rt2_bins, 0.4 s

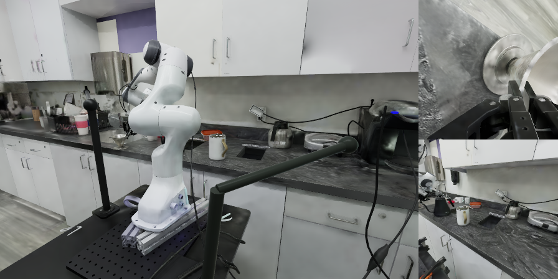R 353 579 78, -28 44 -85, -46 72 52, 8. Camera -553 -419 389, 88 39 -26, 41 -91 0

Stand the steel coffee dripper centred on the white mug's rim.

0 132 96 188 128 128 120 255
